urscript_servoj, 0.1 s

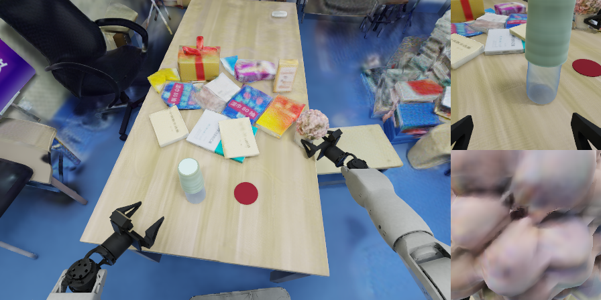R joints -14 -28 14 51 -30 23 37, 696 -350 51, 86 51 -8, 51 -86 1, 89. L joints -36 26 8 -112 17 1 33, 398 266 137, 77 -58 -27, -60 -80 -1, 89. Torso joints -245. Base. Head -5 56. Camera 164 55 799, 55 -5 -83, -9 -100 0
servoj([-0.2445, -0.4859, 0.2490, 0.8981, -0.5257, 0.3948, 0.6451]) # right
rq_move(3) # right
servoj([-0.6212, 0.4569, 0.1417, -1.9616, 0.3000, 0.0133, 0.5790]) # left
rq_move(4) # left
set_torso([-0.245])
set_base([0.000, 0.000, 0.0000])
set_head([-0.0879, 0.9833])

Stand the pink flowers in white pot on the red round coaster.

servoj([-0.2455, -0.4854, 0.2495, 0.8981, -0.5257, 0.3948, 0.6439]) # right
rq_move(9) # right
rq_move(0) # left
set_base([0.000, 0.000, 0.0007])
